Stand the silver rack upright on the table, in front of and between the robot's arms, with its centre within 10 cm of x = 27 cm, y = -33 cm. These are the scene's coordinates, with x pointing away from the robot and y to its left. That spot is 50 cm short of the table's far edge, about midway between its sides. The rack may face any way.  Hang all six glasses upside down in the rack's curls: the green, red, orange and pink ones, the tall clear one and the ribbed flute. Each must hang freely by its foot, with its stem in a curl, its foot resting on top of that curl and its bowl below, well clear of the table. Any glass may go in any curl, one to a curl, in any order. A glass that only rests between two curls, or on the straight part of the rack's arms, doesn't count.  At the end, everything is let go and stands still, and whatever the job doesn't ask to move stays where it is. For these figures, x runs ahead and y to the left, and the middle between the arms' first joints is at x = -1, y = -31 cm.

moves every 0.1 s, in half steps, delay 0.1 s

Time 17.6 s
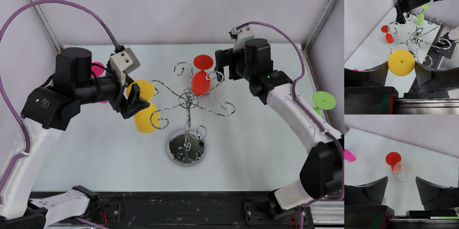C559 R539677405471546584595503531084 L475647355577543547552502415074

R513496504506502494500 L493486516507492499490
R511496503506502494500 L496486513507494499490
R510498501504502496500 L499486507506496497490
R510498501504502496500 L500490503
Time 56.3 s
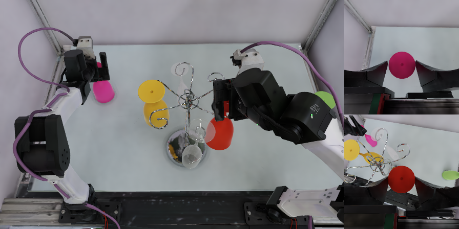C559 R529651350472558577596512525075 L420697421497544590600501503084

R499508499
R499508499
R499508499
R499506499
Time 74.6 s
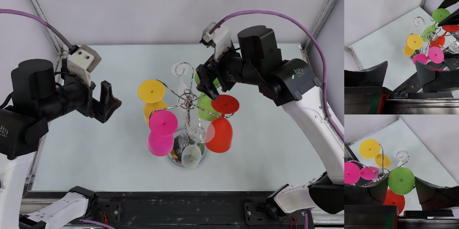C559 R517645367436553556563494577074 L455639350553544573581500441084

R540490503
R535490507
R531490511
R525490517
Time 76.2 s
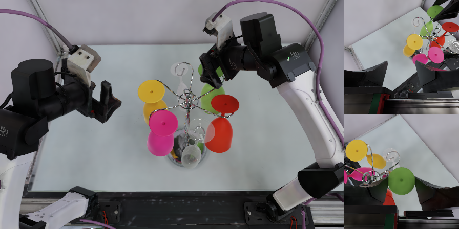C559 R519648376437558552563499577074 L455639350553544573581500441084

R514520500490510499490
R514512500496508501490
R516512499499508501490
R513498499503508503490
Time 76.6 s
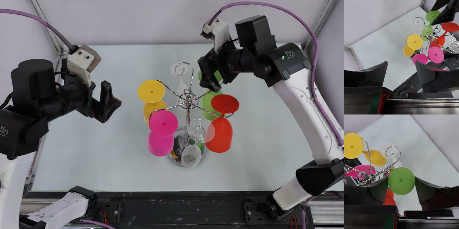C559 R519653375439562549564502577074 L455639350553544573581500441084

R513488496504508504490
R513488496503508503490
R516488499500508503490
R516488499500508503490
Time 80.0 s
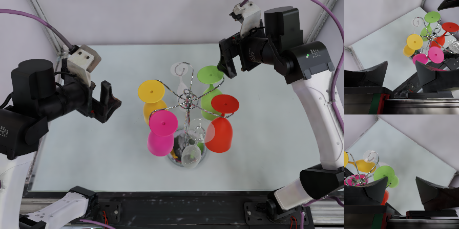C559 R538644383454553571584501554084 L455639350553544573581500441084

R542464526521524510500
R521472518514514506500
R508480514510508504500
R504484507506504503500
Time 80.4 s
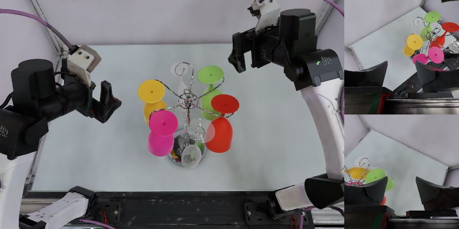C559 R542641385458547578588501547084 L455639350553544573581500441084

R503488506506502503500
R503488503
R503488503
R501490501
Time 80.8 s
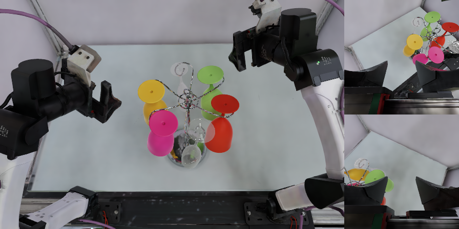C559 R543640386459546579589501546084 L455639350553544573581500441084

R500492500
R501494499
R500496497
hold
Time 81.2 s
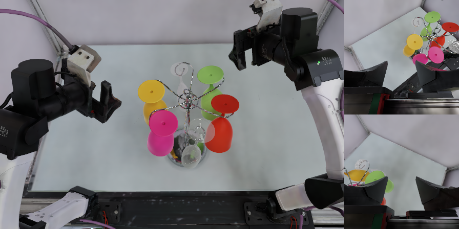C559 R543639387459544580589501546084 L455639350553544573581500441084

hold
hold
R499504501
hold
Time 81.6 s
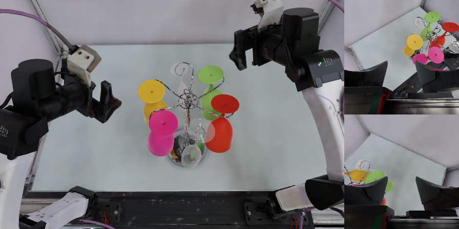C559 R543639386459543580589501546084 L455639350553544573581500441084

hold
hold
hold
hold
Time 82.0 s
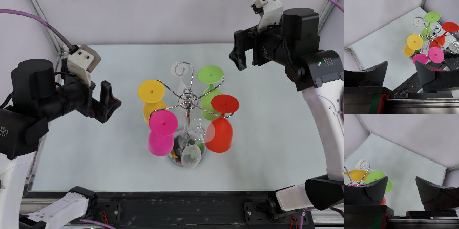C559 R543639386459543580589501546084 L455639350553544573581500441084

hold
hold
hold
hold
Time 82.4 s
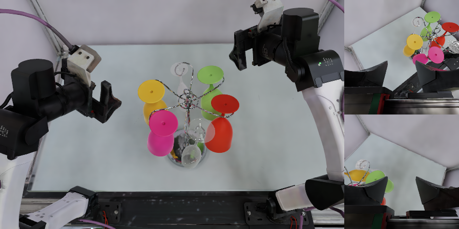C559 R543639386459543580589501546084 L455639350553544573581500441084

hold
hold
hold
hold
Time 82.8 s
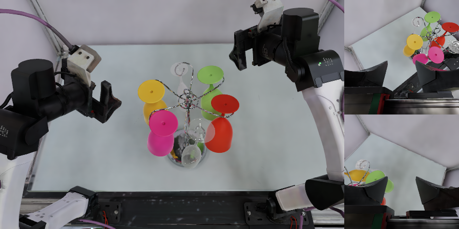C559 R543639386459543580589501546084 L455639350553544573581500441084

done
